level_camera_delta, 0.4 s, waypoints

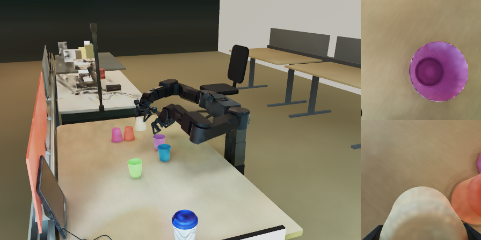R -261 739 2028, -25 77 -59, -83 14 54, 62. L -121 726 1824, -35 85 39, 62 -11 78, 98. Base. Camera 878, 0 34 94, 100 0 0

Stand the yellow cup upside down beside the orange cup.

R497512518513504501495 L507512516489501495502
